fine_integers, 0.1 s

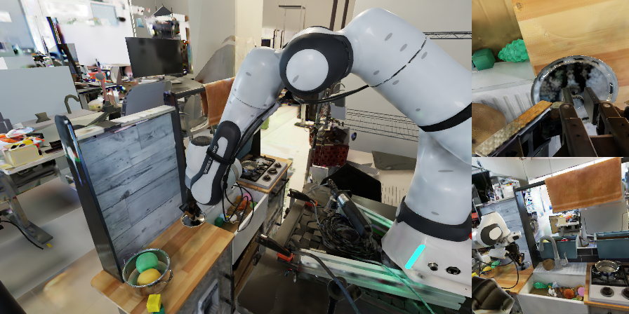R 659 90 69, 23 -5 -97, 15 99 -2, 16. Camera 143 604 669, 49 -75 -44, -84 -54 0
65898,8966,6861,2118,29001,-557,1588

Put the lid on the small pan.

62500,2411,11840,2174,29196,-111,0
